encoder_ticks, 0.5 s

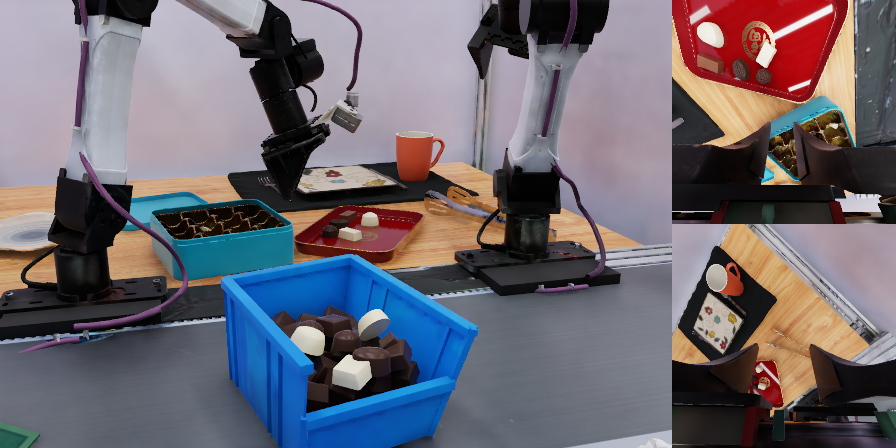R joints -17 65 73 -57 10 31, 266 -401 258, 56 -37 -74, -71 -67 -21, 84. L joints -53 103 79 -53 17 56, 198 2 94, -11 -34 -93, -94 35 -1, 36. Camera -860 203 354, 93 -24 -29, -25 -97 0
1858,2789,2884,1399,2164,2395,84,1441,3220,2942,1443,2239,2681,36

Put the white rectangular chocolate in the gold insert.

1858,2789,2884,1399,2164,2395,84,1374,3397,3141,1361,2274,2825,38
